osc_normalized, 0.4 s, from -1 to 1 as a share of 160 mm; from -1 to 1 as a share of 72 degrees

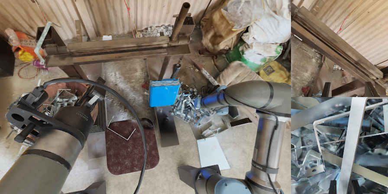R 506 -617 108, 0 0 -100, 100 0 0, 21. L 406 111 916, 83 -25 -50, 18 -73 66, 46. Camera 228 23 1286, 33 -11 -94, -16 -99 6

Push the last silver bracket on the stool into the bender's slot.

[-0.086, 0.044, 0.496, -0.001, -0.046, 0.000, -0.05, 0.000, 0.000, 0.000, 0.000, 0.000, 0.000, -0.05]
